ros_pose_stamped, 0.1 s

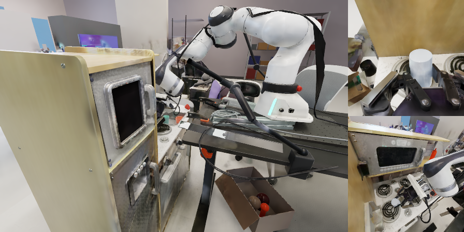R 552 219 86, 2 85 -52, 100 -1 3, 45. Camera 148 819 469, 35 -85 -40, -92 -39 0
pose: {position: {x: 0.5520, y: 0.2192, z: 0.0860}, orientation: {x: -0.616, y: -0.618, z: -0.356, w: 0.335}}
gripper: {position: 0.0455}

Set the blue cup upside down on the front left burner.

pose: {position: {x: 0.5484, y: 0.2404, z: 0.0681}, orientation: {x: -0.605, y: -0.581, z: -0.393, w: 0.377}}
gripper: {position: 0.0050}
